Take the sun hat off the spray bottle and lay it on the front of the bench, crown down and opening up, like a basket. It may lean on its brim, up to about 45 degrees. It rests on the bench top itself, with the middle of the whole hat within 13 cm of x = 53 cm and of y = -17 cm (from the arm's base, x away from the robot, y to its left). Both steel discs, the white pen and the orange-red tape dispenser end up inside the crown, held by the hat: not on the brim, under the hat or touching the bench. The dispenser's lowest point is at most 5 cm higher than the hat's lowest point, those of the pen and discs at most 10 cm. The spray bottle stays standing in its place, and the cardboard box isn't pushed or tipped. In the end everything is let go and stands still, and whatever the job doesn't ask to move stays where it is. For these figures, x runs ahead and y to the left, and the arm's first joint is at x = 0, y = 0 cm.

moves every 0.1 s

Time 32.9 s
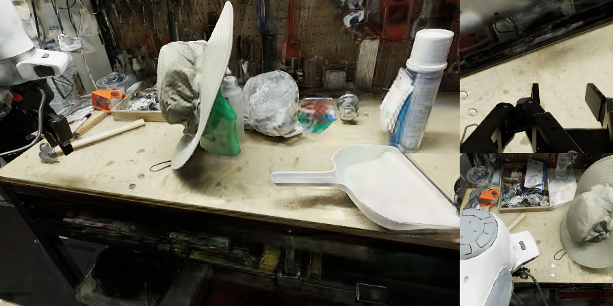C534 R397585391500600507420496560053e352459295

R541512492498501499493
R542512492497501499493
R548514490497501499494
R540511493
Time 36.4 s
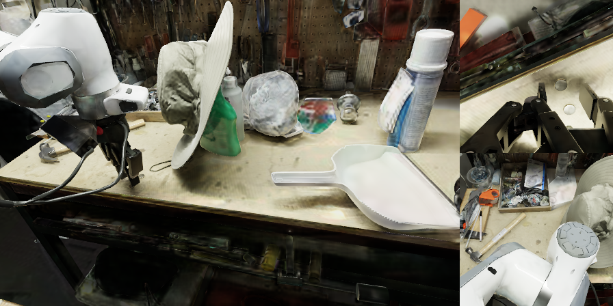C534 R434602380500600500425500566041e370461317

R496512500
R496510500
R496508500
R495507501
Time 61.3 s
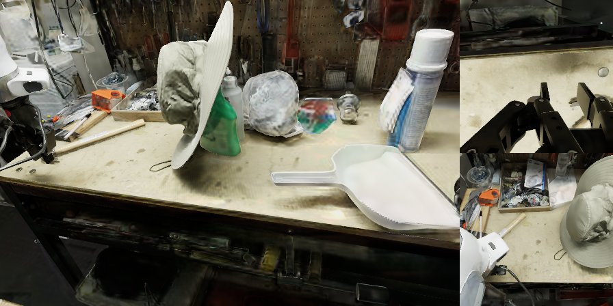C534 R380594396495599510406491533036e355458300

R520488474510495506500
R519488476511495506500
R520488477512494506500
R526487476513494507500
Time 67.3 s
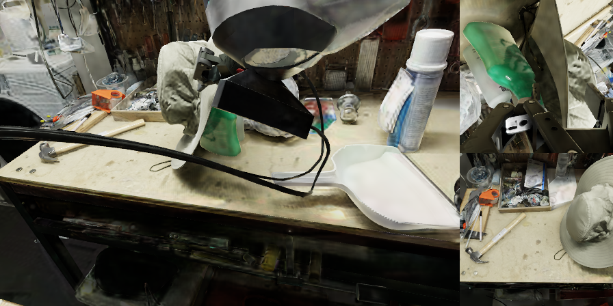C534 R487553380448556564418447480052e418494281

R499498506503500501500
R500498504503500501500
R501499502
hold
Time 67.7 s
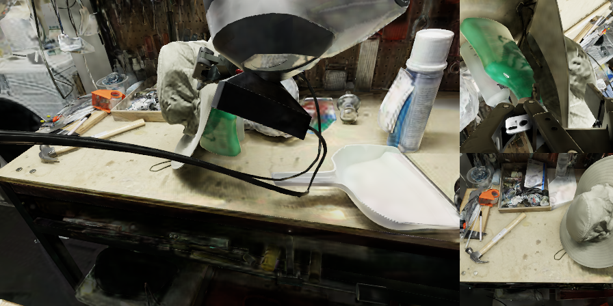C534 R487553381447554565418447479052e418494281

hold
hold
hold
hold
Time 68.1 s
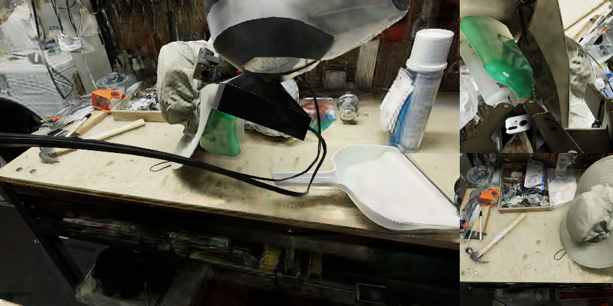C534 R486553381447554566418447478052e419495280

hold
R501499500500500500460
R500499500500500500460
R500500500500500500460
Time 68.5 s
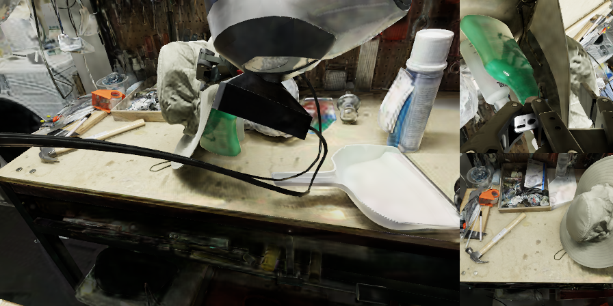C534 R487553381448554566418447478035e419495280

R500500500500500500461
R500500500499500500470
R500500500499500500479
R500500500499500500488
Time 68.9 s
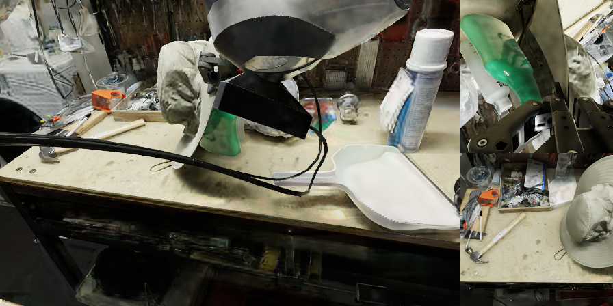C534 R487552382448554566418447478010e419495280

R500500499499500500491
R499501499499500500491
R499501499499500500491
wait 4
R490490500
R481479501
R468473501498500497491
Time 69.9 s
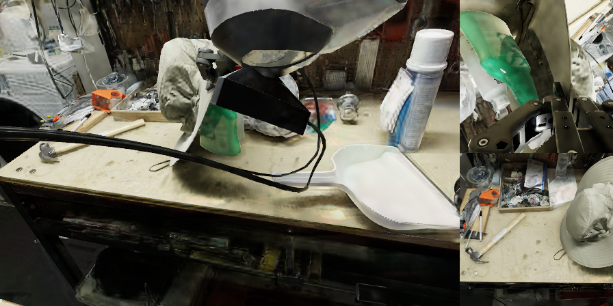C534 R485550383447554566418448477008e417493280

R458471499497500494492
R457476496496501493493
R455484489496504491493
R453491482497506489493e429446487
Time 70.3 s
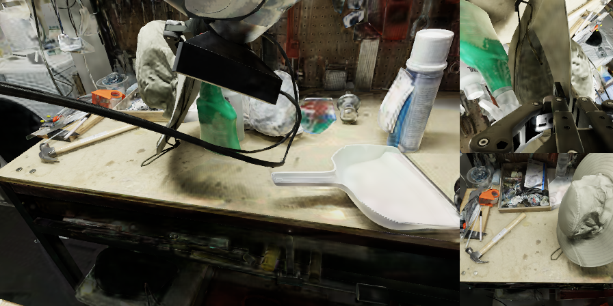C534 R475540383451557566415452478008e406482278

R453496477498508488493e421448487
R452500471498509487493
R453505469497510486493
R453508469497510486493
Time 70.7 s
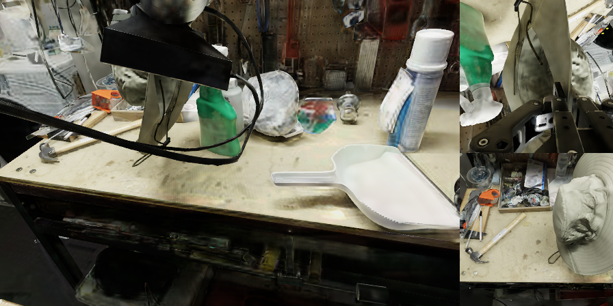C534 R462535377464563569408463485008e385470273

R464510477498508489493
R464506478500507489493
R463499478502507488493
R457492475504507486493
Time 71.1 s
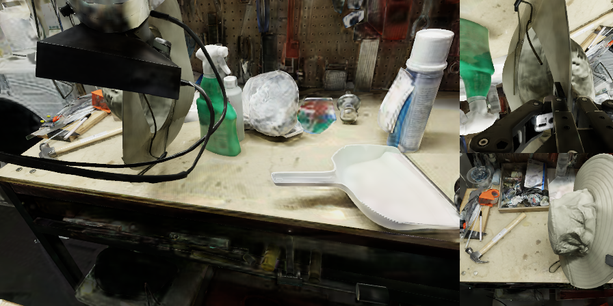C534 R455537372474568569405471493008e370467269

R463489478504506488493
R458487480502507487493
R454487482500508485493
R457490486498508485493
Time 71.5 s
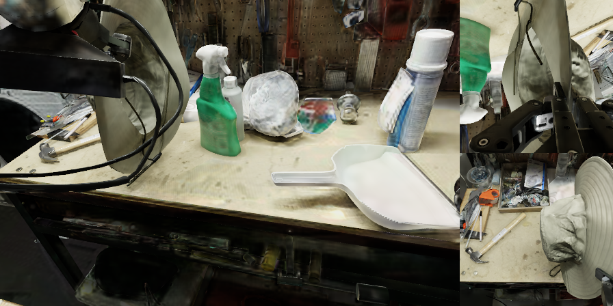C534 R444534366487570570401483499008e352471257

R455493493494508483493
R455497499490509481493
R454501506486509480493
R455504509483510479493
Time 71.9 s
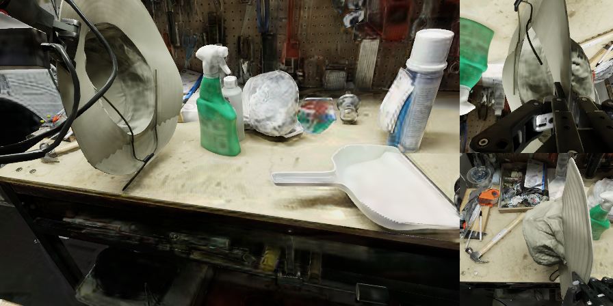C534 R431532368502577564400498506008e336476254

R458506509481510478493
R461507508481511477493
R464507507481511477493
R467506506481512477493
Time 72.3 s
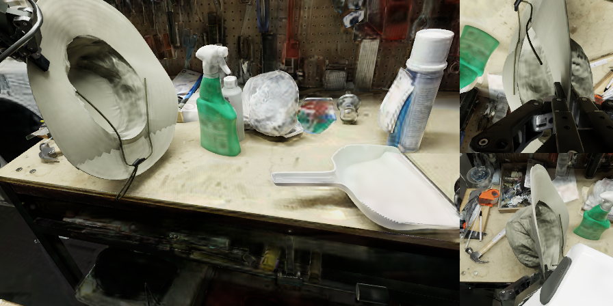C534 R417533375521586547402518510008e322479257

R469506505481512477493
R471505504481512476493
R473510503481512476493
R475514501481513477493
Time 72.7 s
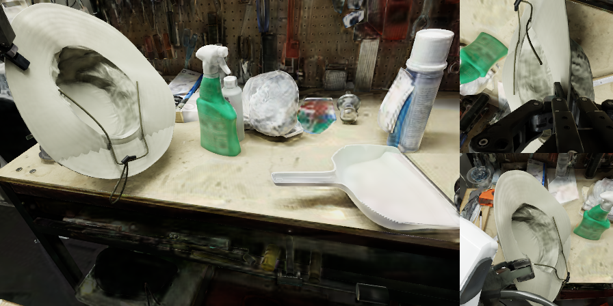C534 R405535381541586530409539513008e312482262

R483524499483514477493
R490532498485515478493
R498531497488513480493
R503537496490513482493
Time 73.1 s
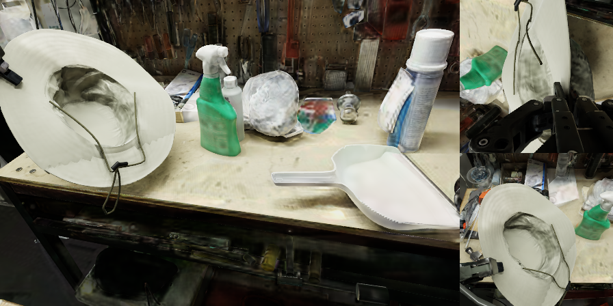C534 R397543384558580515419556515008e305484268

R505540498491512482493
R506544500492512481493
R506547503492511481493
R506548504493511481493
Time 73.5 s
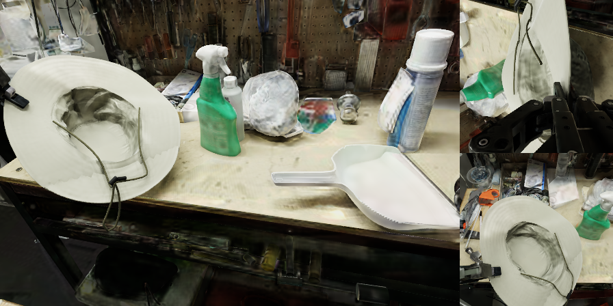C534 R393556385570571503429568518008e299485277

R507545505493510482493
R508532504495507486493
R510526504496506489493
R511522502496505491493
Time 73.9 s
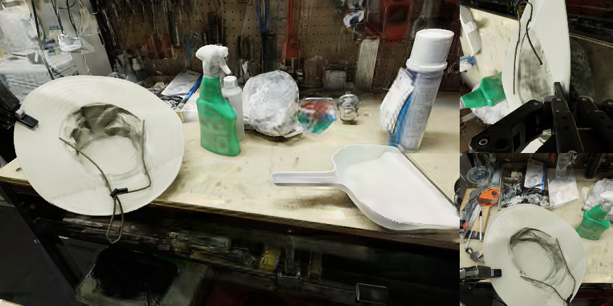C534 R392567387577563495439576519008e295486287

R511522501496504492493
R511521501497503493493
R511518500497503493493
R512515499497503494493
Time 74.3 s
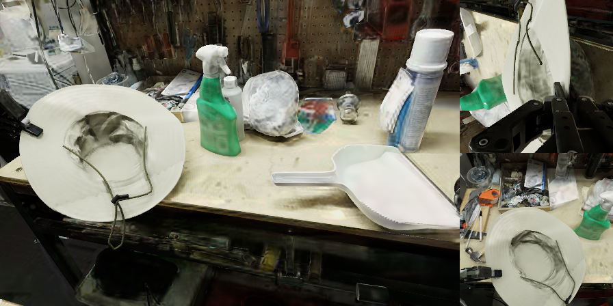C534 R391572388579561493442579519008e293486292

R512513499497503494493
R512512498497502494493
R512512498498502494493
R513512498498502494493
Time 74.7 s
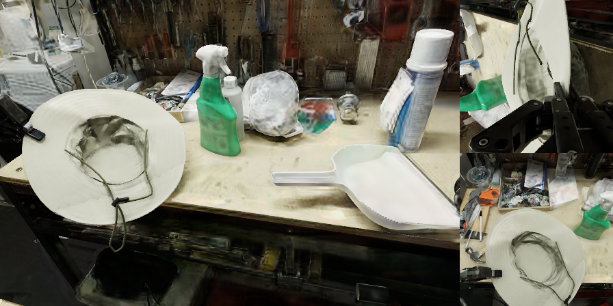C534 R391575388580559492443580519008e292487295

R513509497498502495493e499500519
R514506497498502496493e500499517
R513505497498502496493
R513504496498502497493
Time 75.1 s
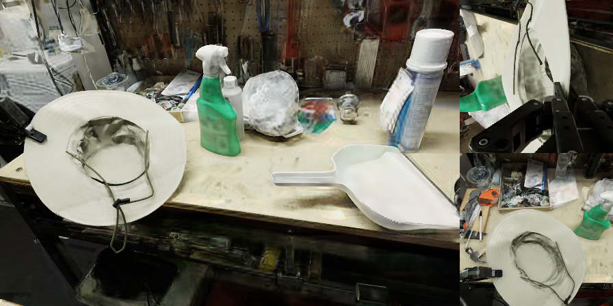C534 R391576389581558491444581519008e292487297

R513504496498502497493
R513503496498501496493
R511503497498501497493
R507503498
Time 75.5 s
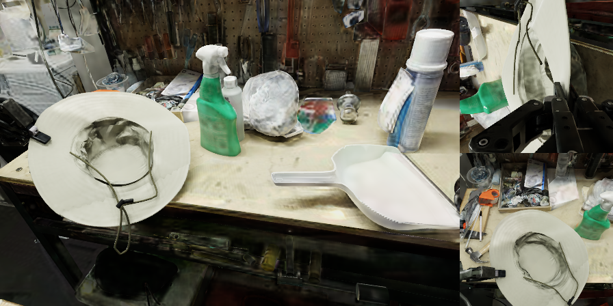C534 R394577388582556489446582518008e292487299

R503501499
hold
hold
hold
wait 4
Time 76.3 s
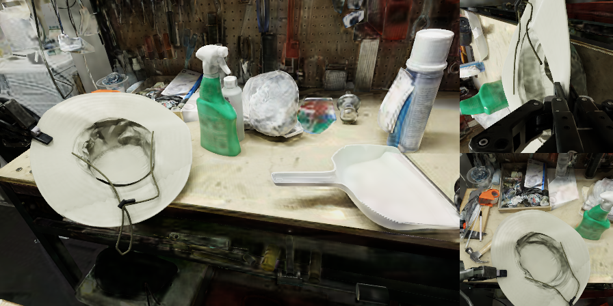C534 R394577388582555489447583518008e292487300

R500500499500500500540
R500500499500500500540
R500500499500500500540
R500500499500500500535
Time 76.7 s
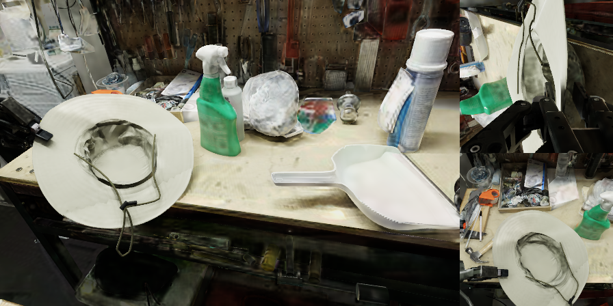C534 R394577388582555489447583518031e292487300

R500500499500500500526
R500500499500500500517
R500500499500500500509
hold
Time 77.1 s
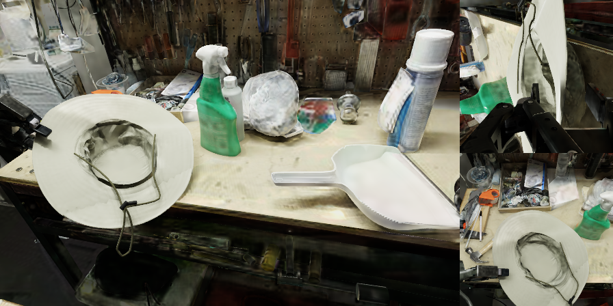C534 R394577388582555489447583518053e292487300

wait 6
R490493500
R479486501
R470479502
R464474504
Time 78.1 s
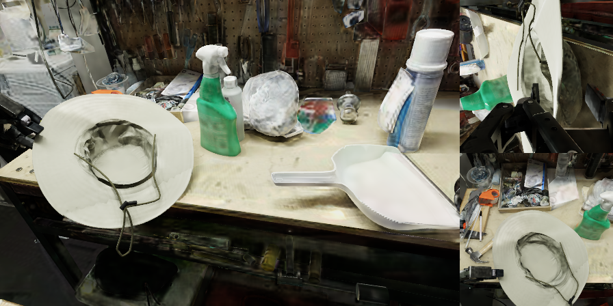C534 R389574388583555490447583517053e293486296

R469481506501501503477
R477489506501502506477
R485496505501502508480
R489501504500502509489
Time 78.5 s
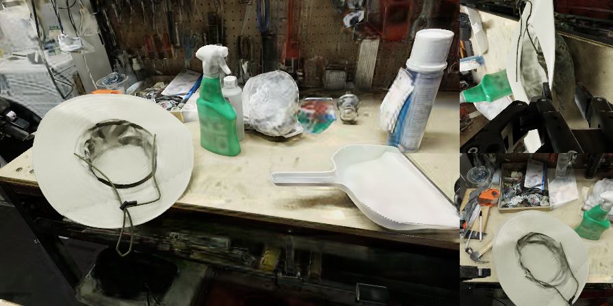C534 R383571390582557492445582519032e294485291

R489504504499502510500
R487505505498501512500
R486506505498501512500
R488505504497500510500
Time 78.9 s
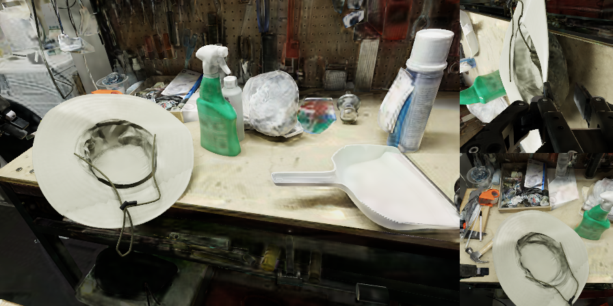C534 R381571392578562492441578521030e296483292

R490504502497500508500
R492503501497500506500
R493503501497501505500
R493502500498501505500
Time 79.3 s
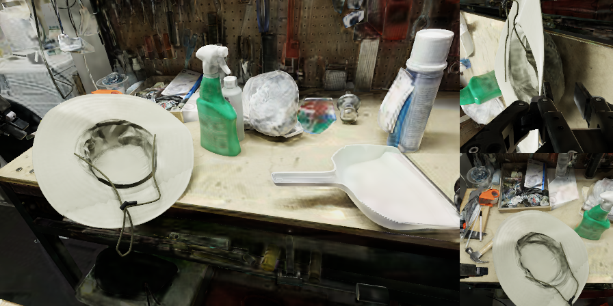C534 R381572392577564492439576520030e297482292

R494502500498501505500
R495501501498500504500
R497500500498500503500
hold
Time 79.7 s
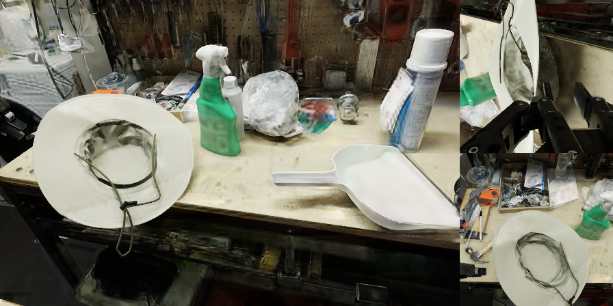C534 R379572392574566491436574519030e298481292

hold
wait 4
R500499501e500500499
R497497504502499502500e504497497
R492495508504498505500e511491493
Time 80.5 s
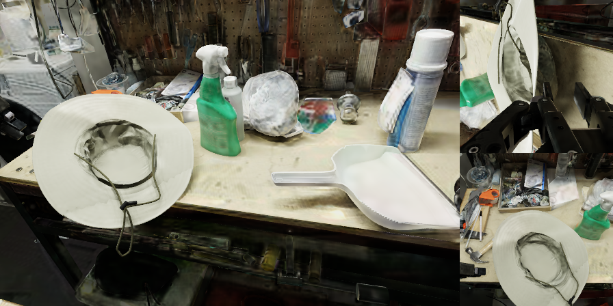C534 R379572392574567490435574519030e298481292

R485492513506496510500e520484488
R478491517508494514500e531477485
R474492521509493518500e541472484
R471495522510492522500e550468486
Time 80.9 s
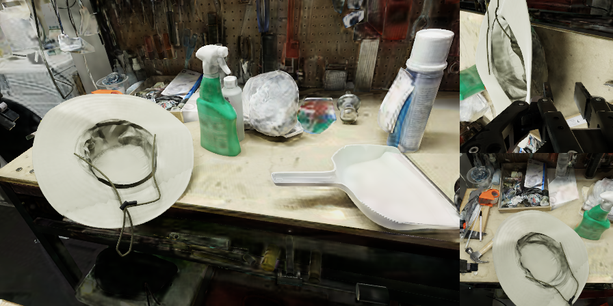C534 R374567397565576499426564522030e306476287

R471500523509492524500e558465491
R471505522508492526500e565465496
R472512521507492527500e569466503
R474519519505493527500e572469511
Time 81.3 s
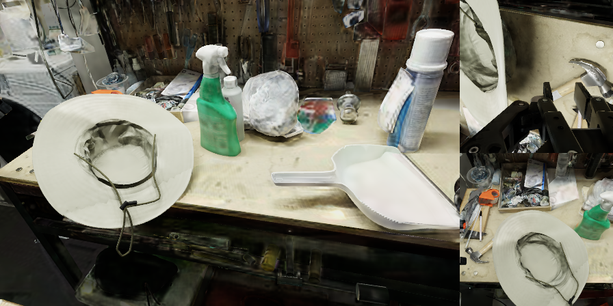C534 R366565402544589510412542521030e322467284

R477526516503494526500e571473518
R480534514501495525500e569477526
R483540511499496523500e564482533
R486546508497497520500e558487539
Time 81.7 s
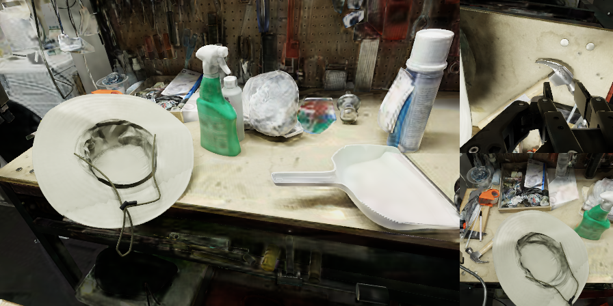C534 R362572405520597511403517518030e341460289

R489550505496498517500e550491543
R492552503496499514500e542495544
R496551500496500510500e533498544
R499549498496500507500e526500542
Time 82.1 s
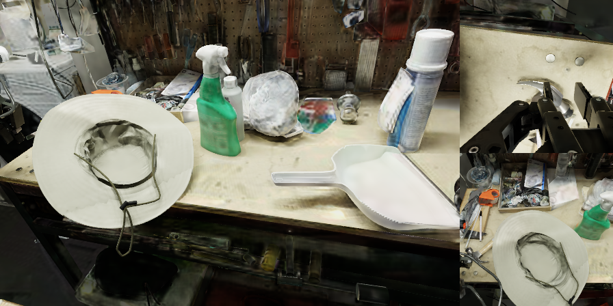C534 R361586405504600505402503519030e354458301

R502545496496500505500e519502538
R504540496497500503500e513503534
R505534496498499501500e508503529
R503527497499499500500e505503522
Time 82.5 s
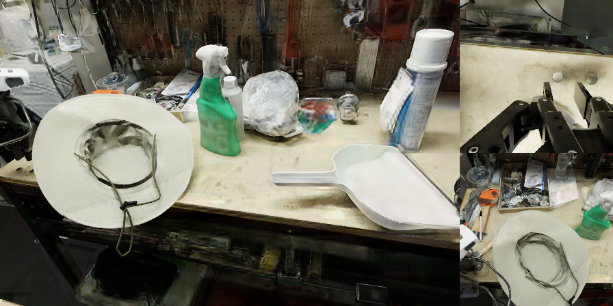C534 R363597403499600499402499521030e359459310

R501519499e503502515
R499511501e501501509
R498505502502498499500
R497502503502498499500
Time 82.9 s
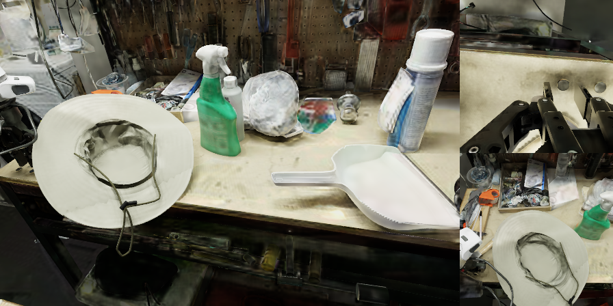C534 R363600402499600498402499521030e359459313

R497502503502498499500
R497502503502498499500
R498502502
R499502501
hold
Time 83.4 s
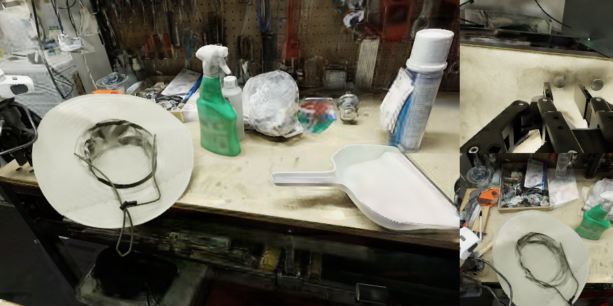C534 R363601403499600499402499519030e359459314

hold
hold
hold
hold
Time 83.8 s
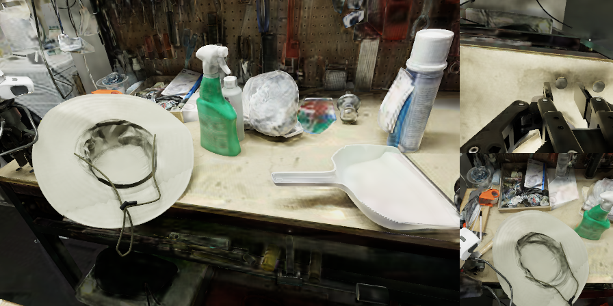C534 R363601403500600499402500519030e359459314

hold
R498501499
R497503498
R497506498
R497508499
R498510500
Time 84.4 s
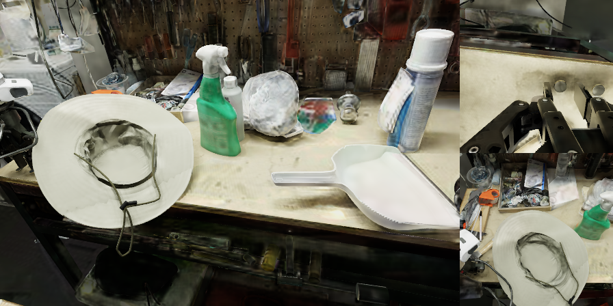C534 R362602402500600500402500518030e359460314

R499511500
R499510500
R499509501
R499508501
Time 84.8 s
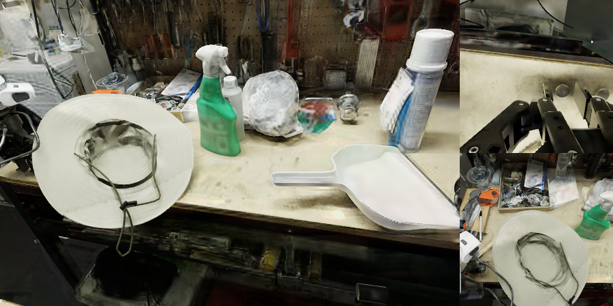C534 R363605402500600500402500518030e359460317

R498507501
R498507501
R498506501
R498505501
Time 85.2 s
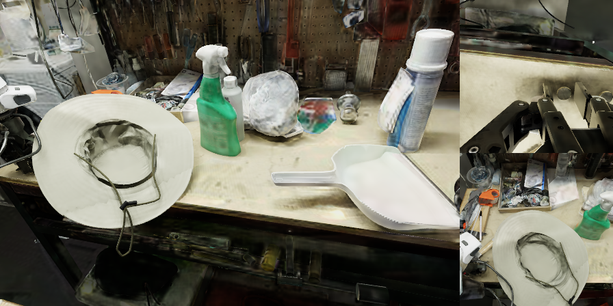C534 R363606402501600500402501518030e358460318

R498503501500502501494
R498503500500502501494
R498503500500502501495
R498504499
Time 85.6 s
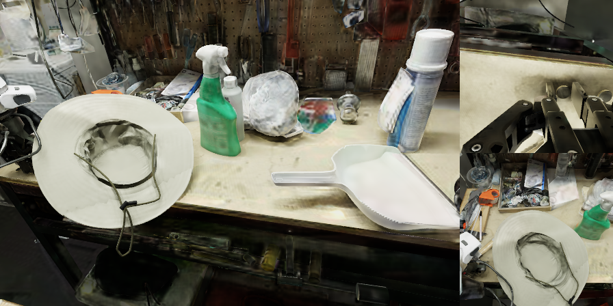C534 R362606402501600500402501518024e358460318

R498504499
R498504499
R498504499
R498504499
R498504499
R498504499
R498504499500501500476
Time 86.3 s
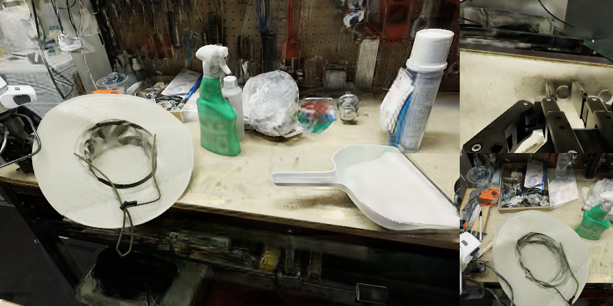C534 R362606403500600500402500518022e358460318

R498504499500501500476
R499504499499501500479
R500504498499501500486
R500503498499501500486
R500503498499501500486
R500503498
R500503498
R500503498
R500503498
R500503498
R500503498
R500503498
R500503498
R500503498
R500503498
R500503498
R500503498
R500480498
R500456498499502500490
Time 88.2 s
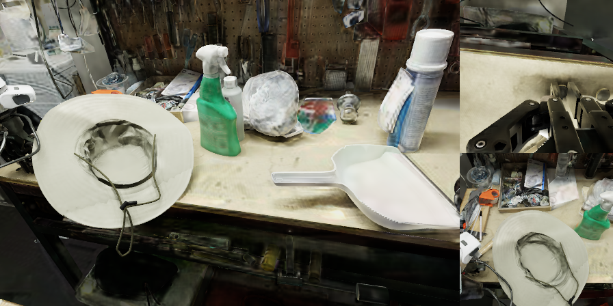C534 R362606403500600500402500519014e359460317

R500433498
R500415498
R502409496
R504410493500501500490
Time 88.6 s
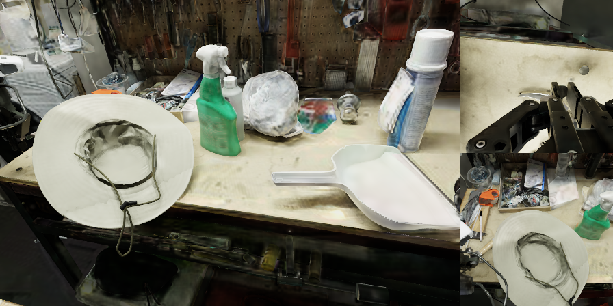C534 R362586404499600500402499520014e361459303

R514421490
R524431488500502499490
R537449486
R546462485499502498490
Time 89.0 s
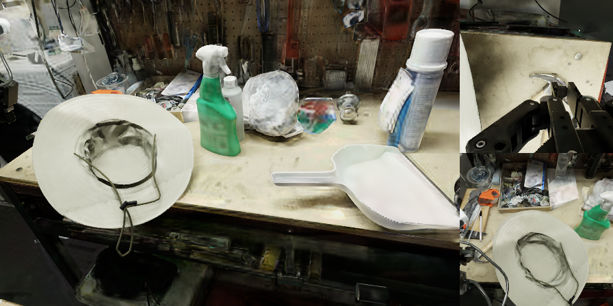C534 R367568403498600502403498523014e363460290

R547473485
R548479485
R549482485498499498490
R551483485498499498490
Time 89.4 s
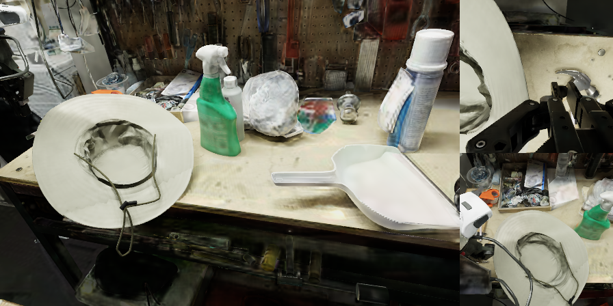C534 R381565400499600502403498526014e364460286

R539485487
R540486487
R542488486
R547488485498498499490
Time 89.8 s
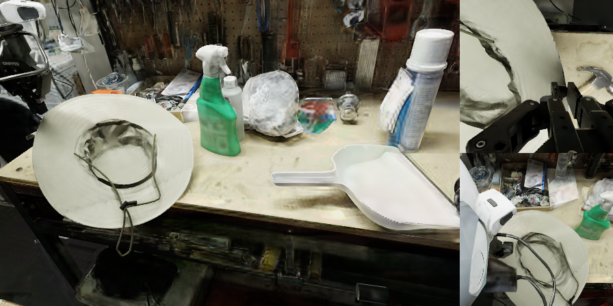C534 R390563398499600502404499526014e365461285

R550495485
R551501485498499499490
R546506487498499498490
R543515490498499498490
